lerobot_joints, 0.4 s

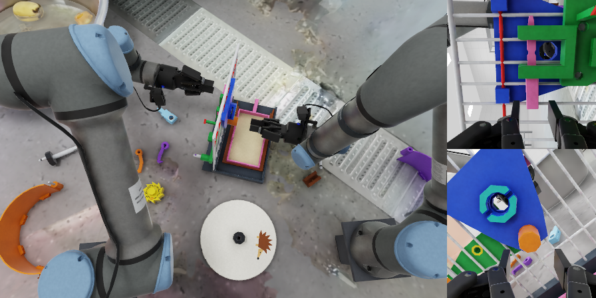R joints -59 -134 -132 -95 -132 219, 425 -75 139, 30 96 -1, 73 -23 -64, 47. L joints -83 -139 -86 -135 25 -91, 528 64 227, -31 -95 0, 0 0 -100, 31. Camera 43 84 973, 34 -6 -94, -8 -100 3
{"right_j1.pos": -59.5, "right_j2.pos": -133.9, "right_j3.pos": -131.8, "right_j4.pos": -95.0, "right_j5.pos": -132.2, "right_j6.pos": 218.5, "right_grip.pos": 54, "left_j1.pos": -83.2, "left_j2.pos": -138.8, "left_j3.pos": -86.4, "left_j4.pos": -134.7, "left_j5.pos": 24.9, "left_j6.pos": -91.0, "left_grip.pos": 35}

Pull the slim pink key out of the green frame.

{"right_j1.pos": -59.5, "right_j2.pos": -133.9, "right_j3.pos": -131.8, "right_j4.pos": -95.0, "right_j5.pos": -132.2, "right_j6.pos": 218.5, "right_grip.pos": 54, "left_j1.pos": -84.9, "left_j2.pos": -138.3, "left_j3.pos": -87.5, "left_j4.pos": -134.1, "left_j5.pos": 23.2, "left_j6.pos": -91.0, "left_grip.pos": 31}
